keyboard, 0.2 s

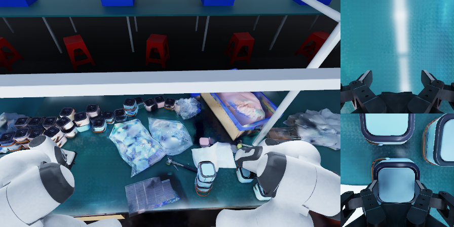R 495 1029 422, 0 100 0, 4 0 -100, 61. L -570 974 395, 1 100 0, -3 0 -100, 85. Camera 1114, 1 76 65, 100 -1 0

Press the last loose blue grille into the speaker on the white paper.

R> x17
